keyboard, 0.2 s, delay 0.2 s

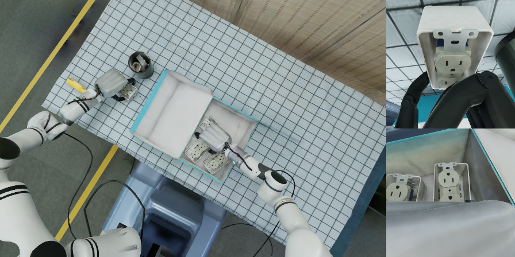R 46 856 -9, -44 81 -39, -67 -1 74, 63, tips -22 86 127, -37 136 142, -31 78 85, -43 79 67, -60 77 59. L -267 863 209, 43 88 -21, 58 -9 81, 59, tips 13 85 129, 29 133 147, 30 81 88, 41 81 70, 55 84 57. Camera 905, 0 100 6, 100 0 0

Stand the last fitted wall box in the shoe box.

R> r24 z7 L> d1 r23 x46
